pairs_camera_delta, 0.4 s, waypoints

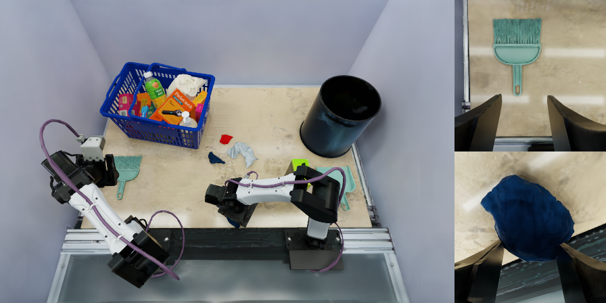R 28 249 957, 11 35 93, 87 42 -26, 63. L -403 74 855, -2 -28 96, 100 -1 2, 55. Camera 978, 1 -48 -88

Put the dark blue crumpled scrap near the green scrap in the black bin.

R: position x=+36 y=-90 z=-70 rotation rx=+4.2 ry=+0.1 rz=-3.8 grip=-3 | L: position x=+0 y=+0 z=+0 rotation rx=+0.1 ry=+0.0 rz=+0.0
